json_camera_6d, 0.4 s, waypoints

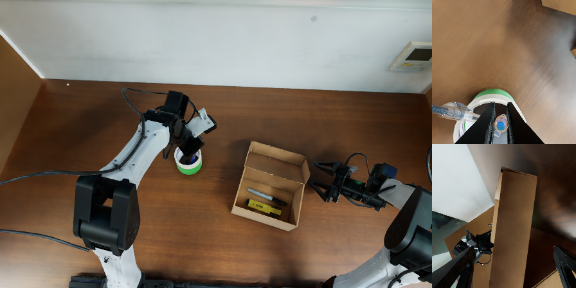R 316 97 812, -79 -31 54, -1 87 48, 73. L -56 3 821, 38 23 90, 59 69 -42, 11. Camera 848, 0 -45 -89
{"right": {"position": [0.316, 0.097, 0.812], "rotation": [0.618, -0.374, 0.692, -0.014, 0.875, 0.485], "gripper": 0.073}, "left": {"position": [-0.056, 0.003, 0.821], "rotation": [0.713, -0.690, -0.127, 0.591, 0.688, -0.421], "gripper": 0.011}}

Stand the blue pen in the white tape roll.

{"right": {"position": [0.316, 0.097, 0.813], "rotation": [0.615, -0.372, 0.695, -0.018, 0.875, 0.484], "gripper": 0.074}, "left": {"position": [-0.056, 0.002, 0.818], "rotation": [0.711, -0.690, -0.133, 0.590, 0.689, -0.421], "gripper": 0.007}}
